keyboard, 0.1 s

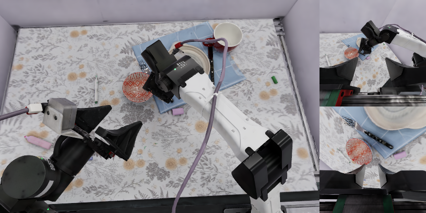R -12 644 265, -14 92 36, 85 30 -43, 40. L -84 437 123, 55 10 83, 79 -40 -47, 93. Camera 746, 0 95 32, 100 0 0

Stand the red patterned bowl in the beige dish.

R> a1 f6 w2 x1
